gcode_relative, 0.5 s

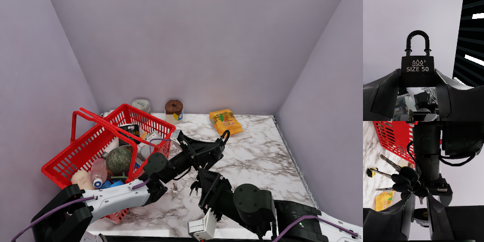R 173 -29 330, 57 73 -37, 8 40 91, 25. L 255 -76 354, 48 -82 31, -1 35 94, 57. Camera -79 30 826, 70 1 -72, 2 -100 1

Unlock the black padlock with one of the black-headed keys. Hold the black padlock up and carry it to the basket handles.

T1 G91 G1 X-34.2 Y-37.5 Z15.4 A-0.3 B0.3 C-0.4 S11.9
T2 G91 G1 X1.1 Y0.0 Z3.0 A-0.2 B-0.4 C-0.3 S40.0
